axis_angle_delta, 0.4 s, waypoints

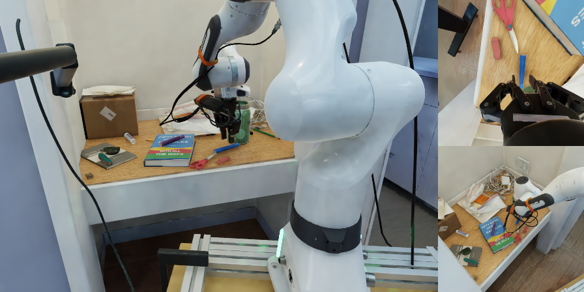R 618 220 53, 3 -5 -100, 74 67 -1, 43. Camera -465 144 482, 92 9 -39, 10 -99 0

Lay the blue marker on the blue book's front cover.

position: 0.8 0.2 -2.3; rotation: 0.50 -0.86 0.05 0.3; gripper: 4.2
